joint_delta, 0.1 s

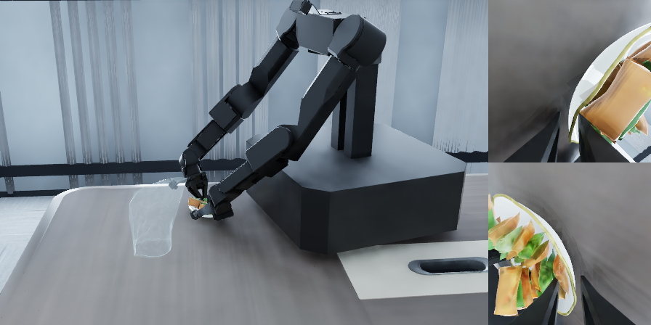R joints -29 23 42 -21 -77 35 65, 359 -252 25, -16 62 -77, 3 -78 -63, 22. L joints 32 9 -65 21 95 0 -48, 336 -118 20, -21 -67 -71, 16 -74 65, 18. Camera 896 1689 906, -32 -88 -34, -94 34 0

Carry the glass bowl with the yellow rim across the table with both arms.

R497495502514502504498499 L500505502491501498504501
